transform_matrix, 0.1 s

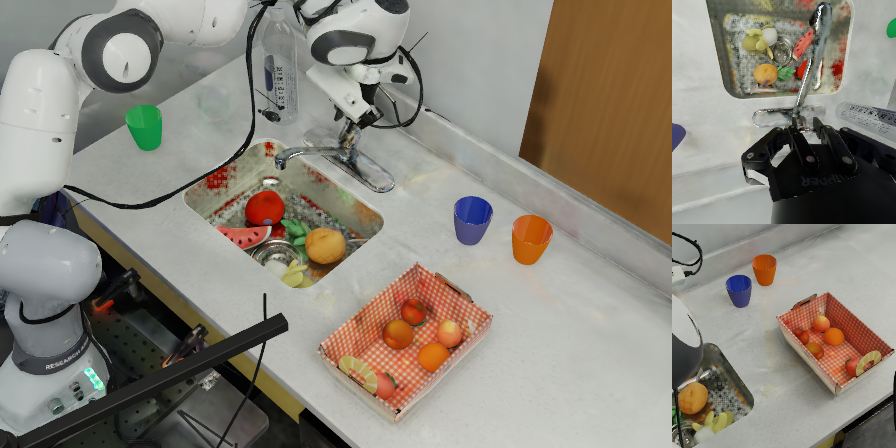R 685 -45 155, -2 27 -96, 4 96 27, 33. Camera -265 -872 1288, 49 44 -75, 67 -74 0
matrix: -0.999 0.040 -0.021 0.685 0.032 0.962 0.273 -0.045 0.031 0.272 -0.962 0.155; gripper: 0.033

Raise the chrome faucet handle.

matrix: -0.999 0.049 -0.020 0.694 0.043 0.969 0.242 -0.050 0.031 0.241 -0.970 0.156; gripper: 0.000
